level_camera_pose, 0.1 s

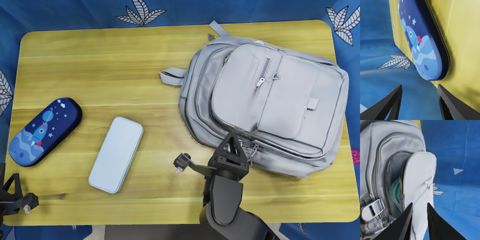R 96 500 52, 25 41 88, 16 -91 38, 20. L -459 562 -25, -12 52 84, 7 85 -52, 50. Camera 644, -3 98 19, 100 4 0
R524625263525541588516409538020 L385641244488552584507585448050

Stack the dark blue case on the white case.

L386648244489554583507584446053
